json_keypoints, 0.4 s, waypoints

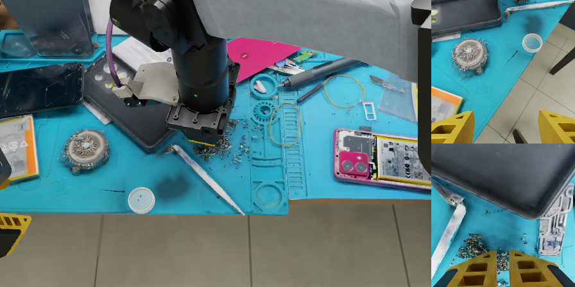R 275 29 25, -3 -3 -100, 96 -26 -2, 5. L 150 238 94, 41 -58 -71, -82 -58 -1, 46. Camera -9 19 537, 46 0 -89, -1 -100 0
{"right": {"points": [278.8, 32.2, 144.7, 263.5, 31.9, 25.0, 287.4, 25.4, 24.5]}, "left": {"points": [100.0, 307.2, 178.8, 122.5, 219.1, 93.8, 176.7, 257.3, 94.3]}}

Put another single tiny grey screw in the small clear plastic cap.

{"right": {"points": [277.6, 33.8, 134.4, 262.4, 33.7, 14.7, 285.6, 27.5, 14.2]}, "left": {"points": [100.7, 307.3, 179.1, 123.6, 219.2, 94.3, 177.6, 257.2, 95.1]}}
